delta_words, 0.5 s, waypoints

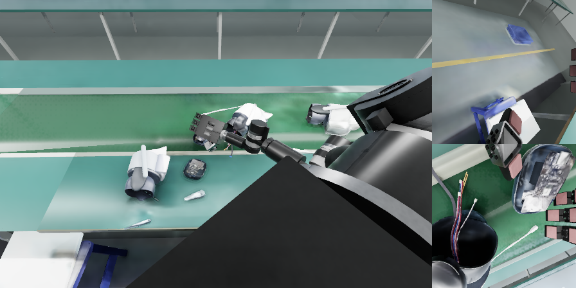R -38 852 728, -60 80 -2, -15 -9 98, 82, tips -37 88 161, 13 185 206, -5 201 175, -9 217 144. L -661 682 -72, -36 65 66, 86 -4 51, 117, tips -33 -92 163, 54 -218 212, 49 -244 186, 46 -262 154. Base. Head -40 52. Camera 908, 0 78 62, 100 -1 0

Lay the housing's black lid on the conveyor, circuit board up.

R left 4 down 31 away 4 tipnear 1 cw 1 close 1t500500500i499499500m500499500r500500500 L right 0 tipaway 0 open 1t500500500i501500500m500500500r500500500 E501501
